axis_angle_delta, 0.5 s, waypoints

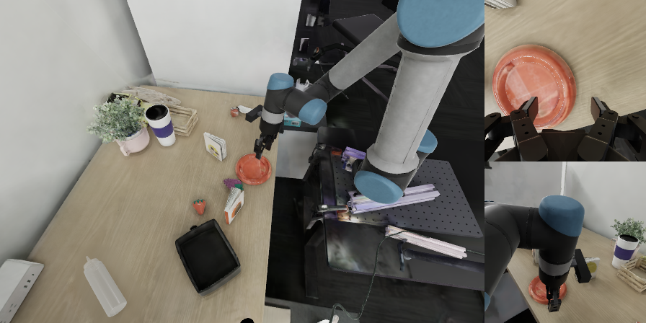R 414 -74 43, 10 20 -97, -47 -86 -22, 66. Camera 427 506 766, 7 -58 -81, -99 -12 0

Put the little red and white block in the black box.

position: 0.1 -0.1 0.5; rotation: -0.78 -0.62 0.00 0.3; gripper: 6.6
